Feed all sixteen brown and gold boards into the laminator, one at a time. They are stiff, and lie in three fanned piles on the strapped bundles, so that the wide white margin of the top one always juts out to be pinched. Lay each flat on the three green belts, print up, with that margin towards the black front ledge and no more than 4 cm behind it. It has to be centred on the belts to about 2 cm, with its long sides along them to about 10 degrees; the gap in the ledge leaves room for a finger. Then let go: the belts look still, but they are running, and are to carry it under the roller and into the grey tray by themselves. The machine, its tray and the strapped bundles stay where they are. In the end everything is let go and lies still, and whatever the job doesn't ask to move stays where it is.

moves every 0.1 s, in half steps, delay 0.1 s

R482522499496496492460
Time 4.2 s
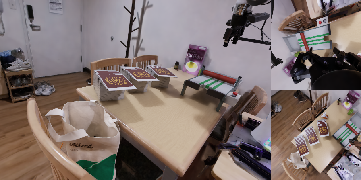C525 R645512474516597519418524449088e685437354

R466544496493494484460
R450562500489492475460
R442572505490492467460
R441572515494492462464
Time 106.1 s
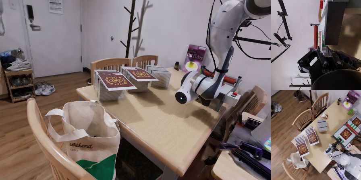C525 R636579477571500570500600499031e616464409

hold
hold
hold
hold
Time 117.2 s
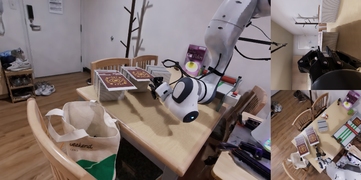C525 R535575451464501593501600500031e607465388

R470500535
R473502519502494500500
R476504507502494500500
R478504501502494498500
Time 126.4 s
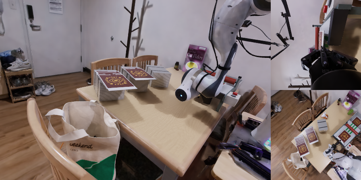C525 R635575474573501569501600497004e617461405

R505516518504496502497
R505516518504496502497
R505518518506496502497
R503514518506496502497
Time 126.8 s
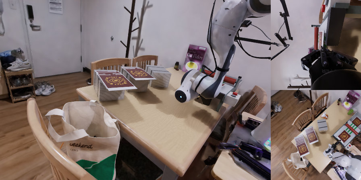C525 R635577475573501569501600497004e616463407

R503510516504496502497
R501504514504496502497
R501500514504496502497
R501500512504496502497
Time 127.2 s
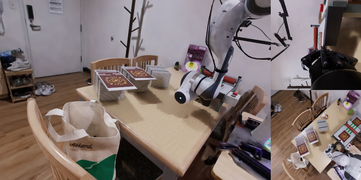C525 R636579475573500569502600498004e615464407

R501500512504494502497
R502500510
R502500506
hold
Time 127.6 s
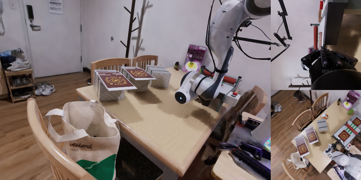C525 R635579477571500570501600499004e615464408

hold
R502498496
R502498496
R502498496
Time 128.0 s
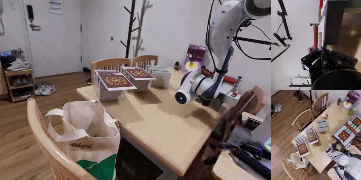C525 R636579477571500570501600499004e615465408

hold
hold
R498496500
R498496500
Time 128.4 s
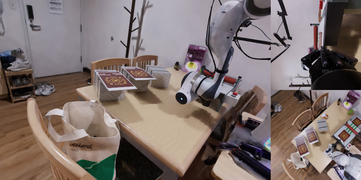C525 R636579477571500570501600499004e615465408

R498496500
R498496500
R498496500
R500496500
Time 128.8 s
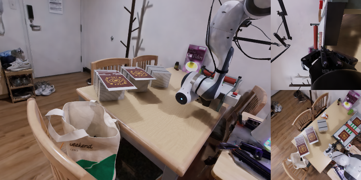C525 R636579477571500571501600499004e615464408

hold
hold
hold
hold
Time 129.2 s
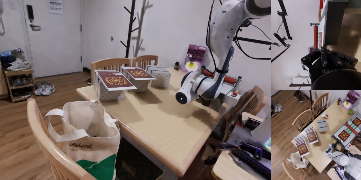C525 R636579477571500571501600500004e615464407

hold
hold
hold
hold
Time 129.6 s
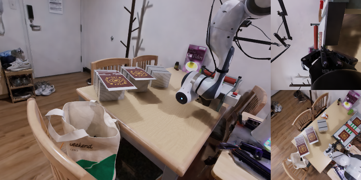C525 R636579477571500570501600500004e615464407

R500500500500502500527
R500500500500502500527
R500500500500502500525
R498502500500500500516
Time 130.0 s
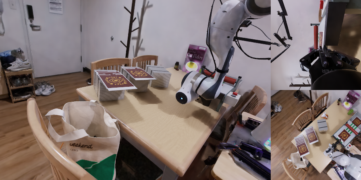C525 R636579477571500570501600500023e615464407

R498502498500500500508
hold
hold
hold
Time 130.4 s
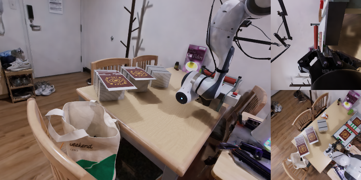C525 R636578477571500571501600500031e615464407

hold
hold
hold
hold
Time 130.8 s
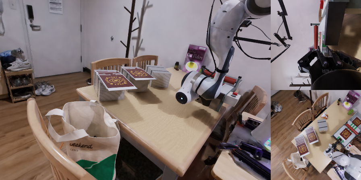C525 R636578477571500571501600500031e615464407

hold
hold
hold
hold
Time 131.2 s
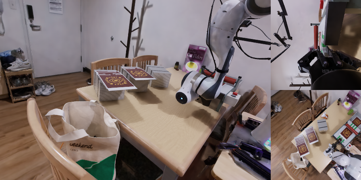C525 R636578477571500571501600500031e615464407

hold
hold
hold
hold
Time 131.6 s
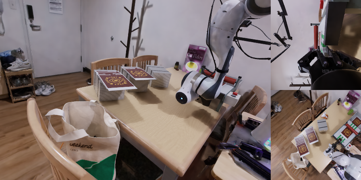C525 R636578477571500571501600500031e615464407

hold
hold
hold
hold
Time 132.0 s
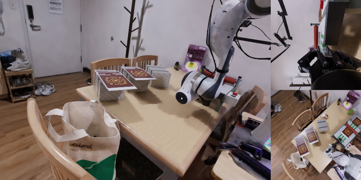C525 R636579477571500571501600500031e615464407

hold
hold
hold
hold
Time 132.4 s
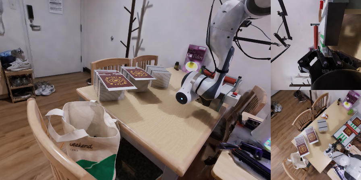C525 R636579477571500570501600500031e615464407

hold
R489494489
R479486479
R464466466
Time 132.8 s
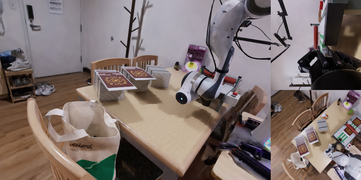C525 R635579475571501570500600499031e615464406

R454444458
R440430455502494498500
R432426457500490496500
R426432460500482496500
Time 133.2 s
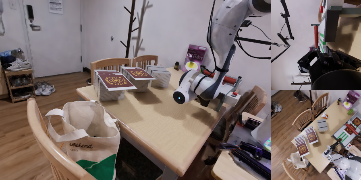C525 R628576470570501571499600499031e615462403

R424440462500476496500
R424450466500470496500
R421456470500464494500
R417462478500458494500
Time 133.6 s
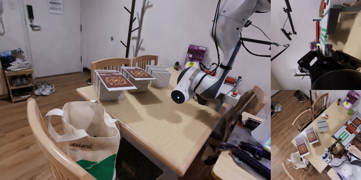C525 R613570463560503580498600498031e615458396

R413464486502456494500
R411468488502454494500
R408472489502454494500
R406476489502452496500
